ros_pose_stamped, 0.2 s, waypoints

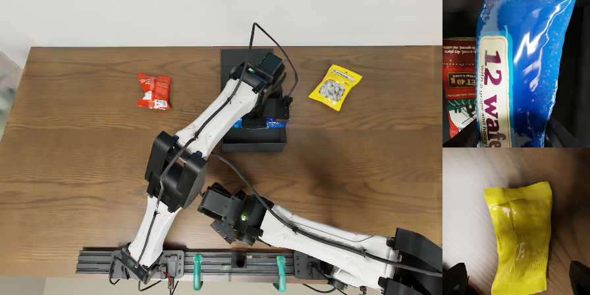R 126 17 72, 11 13 -99, 75 -66 0, 73. L 402 -53 104, 11 -17 -98, -99 1 -12, 39. Camera 68 35 794, 34 2 -94, 1 -100 -2
right_pose: {position: {x: 0.1260, y: 0.0170, z: 0.0717}, orientation: {x: -0.907, y: -0.412, z: -0.075, w: 0.036}}
right_gripper: {position: 0.0726}
left_pose: {position: {x: 0.4020, y: -0.0533, z: 0.1041}, orientation: {x: 0.698, y: -0.709, z: 0.100, w: 0.019}}
left_gripper: {position: 0.0394}

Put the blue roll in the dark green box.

right_pose: {position: {x: 0.1253, y: 0.0115, z: 0.0548}, orientation: {x: -0.909, y: -0.411, z: -0.066, w: 0.030}}
right_gripper: {position: 0.0723}
left_pose: {position: {x: 0.3949, y: -0.0492, z: 0.0723}, orientation: {x: 0.706, y: -0.704, z: 0.074, w: 0.024}}
left_gripper: {position: 0.0372}
